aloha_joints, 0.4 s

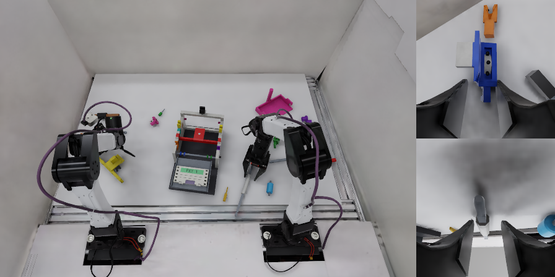R joints 14 112 69 -62 -12 36, 231 -189 18, -30 14 -95, -39 -92 -1, 35. L joints 3 108 51 4 -51 -34, 374 452 23, 33 80 -50, 87 -47 -17, 39. Camera -170 -14 946, 53 -1 -85, -1 -100 0
[0.060, 1.888, 0.897, 0.076, -0.882, -0.586, 0.41, 0.240, 1.963, 1.203, -1.074, -0.206, 0.628, 0.37]

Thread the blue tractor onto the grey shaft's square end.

[0.062, 1.902, 0.925, 0.066, -0.874, -0.588, 0.42, 0.254, 1.985, 1.206, -1.072, -0.217, 0.632, 0.38]
